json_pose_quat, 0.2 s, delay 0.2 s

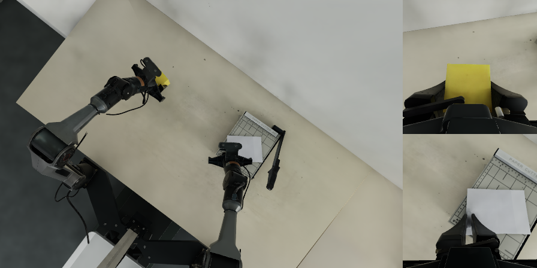R 406 -120 23, 31 22 -92, 57 -82 -1, 8. L 470 265 73, 48 -13 -87, -25 -97 0, 57. Camera 366 -17 1040, 4 3 -100, 59 -81 0
{"right": {"position": [0.406, -0.120, 0.023], "rotation": [0.061, -0.937, -0.290, -0.187], "gripper": 0.008}, "left": {"position": [0.470, 0.265, 0.073], "rotation": [0.034, 0.959, -0.120, 0.256], "gripper": 0.057}}

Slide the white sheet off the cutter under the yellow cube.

{"right": {"position": [0.405, -0.119, 0.033], "rotation": [0.061, -0.935, -0.295, -0.190], "gripper": 0.000}, "left": {"gripper": 0.046}}
